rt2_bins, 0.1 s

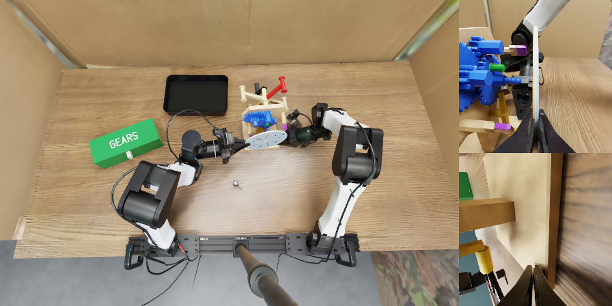R 377 -154 24, -3 81 -58, 3 -58 -81, 0. L 318 -17 163, 15 -99 -2, -99 -15 -1, 4. Camera 33 34 893, 33 1 -94, -1 -100 -1

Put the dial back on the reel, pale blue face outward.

0 128 128 128 128 128 128 254 130 127 127 128 129 128 255
